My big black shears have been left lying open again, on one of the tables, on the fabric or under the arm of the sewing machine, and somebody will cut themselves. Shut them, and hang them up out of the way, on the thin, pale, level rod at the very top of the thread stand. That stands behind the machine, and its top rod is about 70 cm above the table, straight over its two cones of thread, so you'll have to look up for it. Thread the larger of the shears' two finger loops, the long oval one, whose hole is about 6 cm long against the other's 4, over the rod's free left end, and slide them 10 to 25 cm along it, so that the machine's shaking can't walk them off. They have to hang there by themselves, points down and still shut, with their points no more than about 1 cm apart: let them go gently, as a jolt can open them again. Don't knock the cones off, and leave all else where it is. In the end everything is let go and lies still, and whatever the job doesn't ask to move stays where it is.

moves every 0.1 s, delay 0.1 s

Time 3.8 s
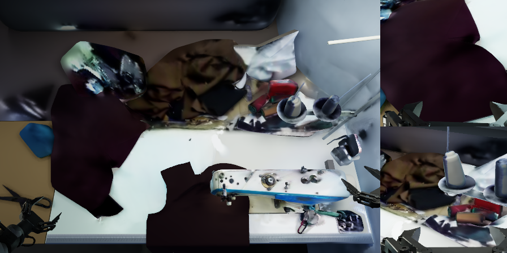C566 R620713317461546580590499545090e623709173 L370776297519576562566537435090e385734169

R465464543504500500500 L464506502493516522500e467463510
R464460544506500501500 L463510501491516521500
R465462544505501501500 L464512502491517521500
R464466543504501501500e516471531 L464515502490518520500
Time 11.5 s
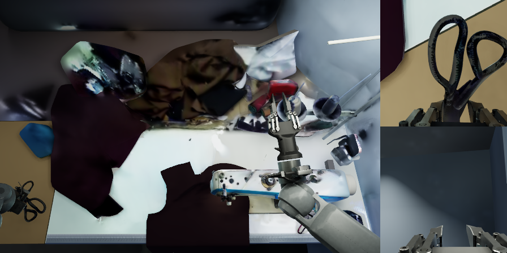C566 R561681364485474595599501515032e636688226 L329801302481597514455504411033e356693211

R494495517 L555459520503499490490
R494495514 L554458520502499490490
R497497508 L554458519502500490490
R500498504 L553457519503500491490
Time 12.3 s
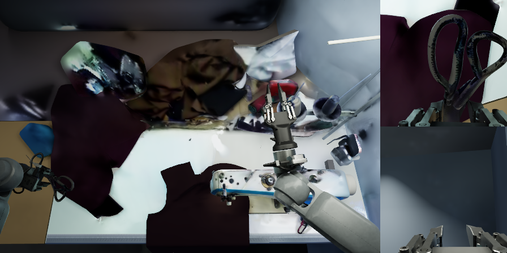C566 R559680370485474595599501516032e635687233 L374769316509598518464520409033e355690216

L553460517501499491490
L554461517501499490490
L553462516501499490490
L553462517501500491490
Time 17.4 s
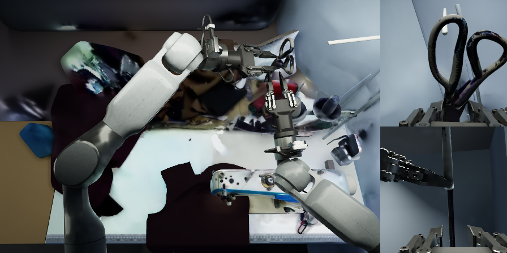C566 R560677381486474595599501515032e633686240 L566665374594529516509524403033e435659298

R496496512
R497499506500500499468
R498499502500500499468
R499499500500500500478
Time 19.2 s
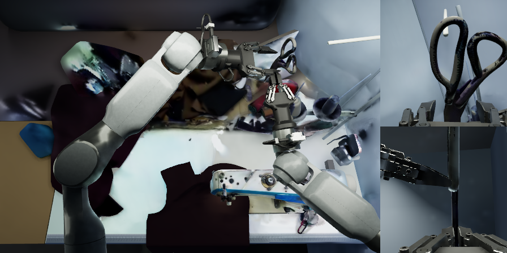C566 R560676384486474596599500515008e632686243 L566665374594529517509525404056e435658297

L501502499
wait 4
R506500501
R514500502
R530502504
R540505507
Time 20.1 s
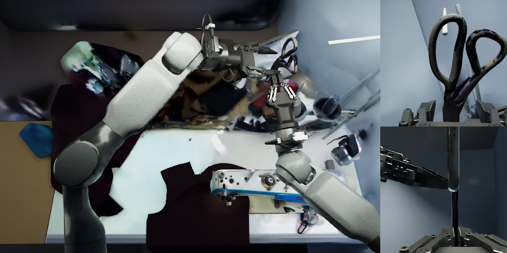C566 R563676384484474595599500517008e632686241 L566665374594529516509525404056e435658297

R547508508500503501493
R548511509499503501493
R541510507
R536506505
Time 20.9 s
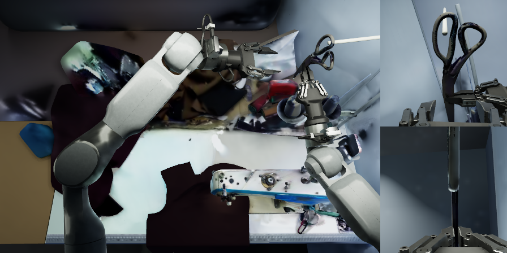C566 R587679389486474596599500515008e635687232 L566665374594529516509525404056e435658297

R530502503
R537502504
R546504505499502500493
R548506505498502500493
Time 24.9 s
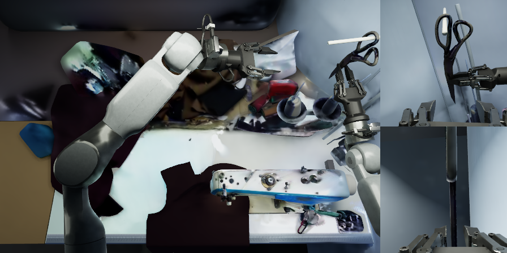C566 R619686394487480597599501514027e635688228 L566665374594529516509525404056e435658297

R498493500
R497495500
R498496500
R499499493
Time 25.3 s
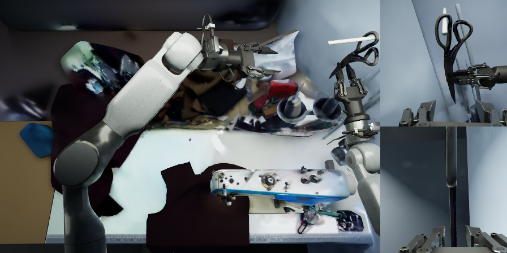C566 R619685394487479597599501514028e636688226 L566665374594529516509525404056e435658297

R501501486
R505504472
R508506462
R509507460
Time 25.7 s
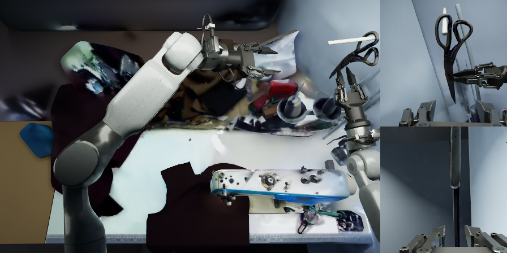C566 R619686385486479597599500514028e636689219 L566665374594529516509525404056e435658297

R509508462
R507507472
R506506480
R503504490
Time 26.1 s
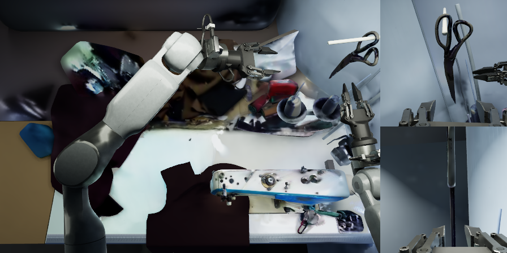C566 R621688374486479597599500514028e636690209 L566665374594529516509525404056e435658297

R502503496
R501502499
R500502499
R501502499
R501502499
R501502500
hold
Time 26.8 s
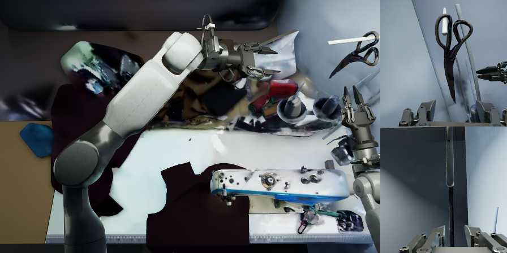C566 R622688373487479597599501514028e636690207 L566665374594529516509525404056e435658297

hold
hold
hold
hold
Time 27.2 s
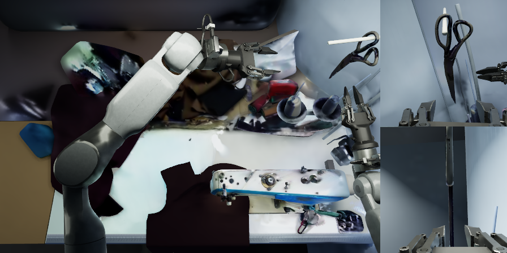C566 R622688373487479597599501514028e636690207 L566665374594529516509525404056e435658297

hold
hold
hold
hold
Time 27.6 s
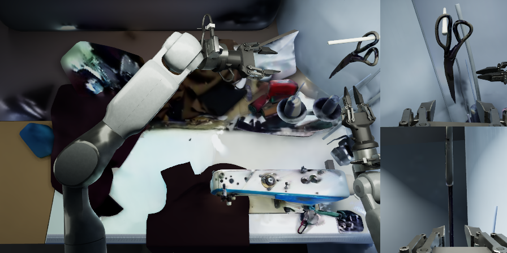C566 R622688373487479597599500514028e636690207 L566665374594529516509525404056e435658297

hold
hold
hold
hold
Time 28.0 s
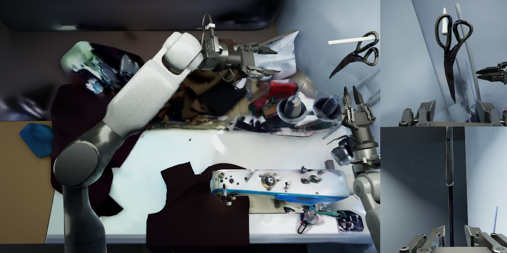C566 R622688373487479597599500514028e636690207 L566665374594529516509525404056e435658297

done
